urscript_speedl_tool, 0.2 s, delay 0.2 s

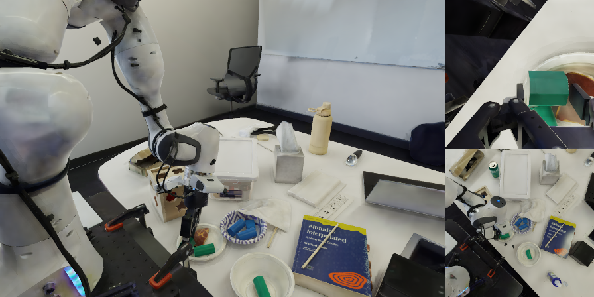R -114 581 572, -20 91 -35, 14 38 91, 54. Camera 622, -1 44 90, 100 2 0

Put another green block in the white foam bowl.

speedl(in_tool([-0.004, -0.001, 0.004, 0.00, 0.00, 0.00]), a=5)
rq_move(217)
